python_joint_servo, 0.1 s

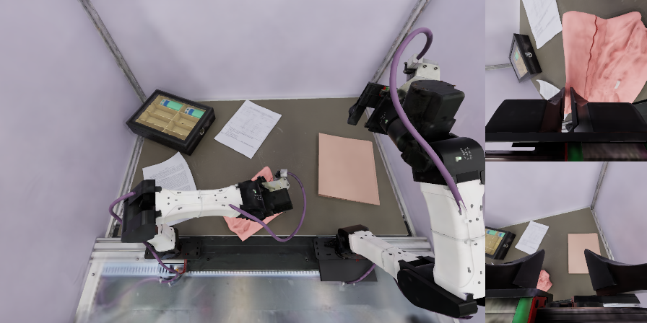R joints 11 59 92 -54 17 15, 279 -295 413, 92 -11 -37, -17 -97 -14, 85. L joints -78 95 72 -56 -46 -13, 179 38 147, 73 2 -68, -59 -50 -64, 9. Camera -111 16 847, 49 4 -87, 0 -100 -4
right.servo_j([0.191, 1.038, 1.602, -0.944, 0.297, 0.256])
right.gripper.move(0.085)
left.servo_j([-1.363, 1.659, 1.255, -0.970, -0.805, -0.233])
left.gripper.move(0.009)

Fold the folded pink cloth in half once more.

left.servo_j([-1.165, 1.519, 1.204, -0.890, -0.635, 0.036])
left.gripper.move(0.000)
